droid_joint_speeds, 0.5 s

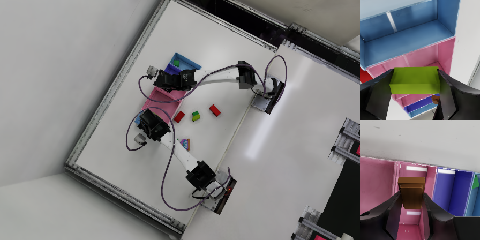R joints 31 133 121 -42 20 16, 510 -54 129, 65 -1 -76, 11 -99 11, 31. L joints -18 119 101 -53 -7 -99, 461 136 127, 36 0 -93, 93 -14 35, 63. Camera 276 203 1336, 6 -10 -99, -88 -48 0

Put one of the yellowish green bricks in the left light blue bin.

[0.00, 0.00, 0.00, 0.00, -0.01, 0.00, 0.78, 0.00, 0.32, 0.50, -0.36, -0.23, -0.08, 0.42]
